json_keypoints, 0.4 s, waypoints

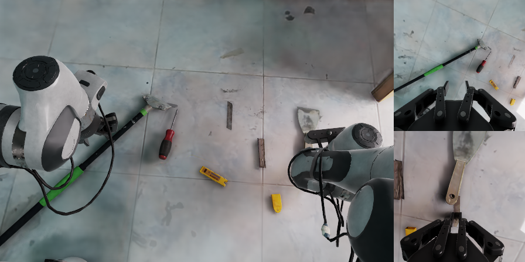R 374 -405 13, 0 0 -100, 19 -98 0, 18. L 351 221 278, 6 1 -100, 39 -92 1, 50. Camera 75 -49 1090, 36 3 -93, 8 -100 0
{"right": {"points": [373.3, -405.6, 132.9, 370.0, -386.6, 12.9, 377.3, -423.7, 12.8]}, "left": {"points": [343.5, 219.8, 397.3, 364.7, 189.4, 278.0, 337.2, 253.6, 277.1]}}

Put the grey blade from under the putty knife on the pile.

{"right": {"points": [347.0, -387.8, 167.0, 344.6, -369.2, 47.0, 351.0, -405.9, 46.9]}, "left": {"points": [371.7, 168.6, 350.5, 376.4, 127.8, 232.5, 338.7, 186.4, 231.3]}}
